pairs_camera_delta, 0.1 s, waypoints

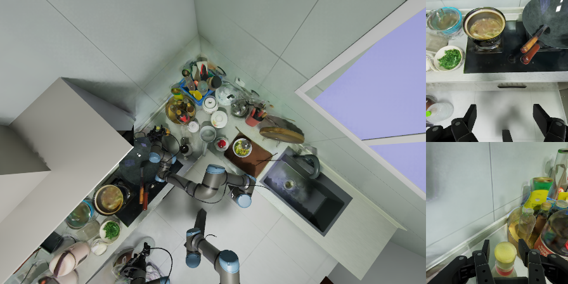R -449 -126 1245, -12 -80 59, 99 -14 1, 50. L -468 689 977, -36 -22 90, 67 -74 9, 87. Camera 1453, 0 -10 -100

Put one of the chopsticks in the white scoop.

R: position x=+2 y=+15 z=-14 rotation rx=+0.1 ry=+0.0 rz=-0.2 grip=+1
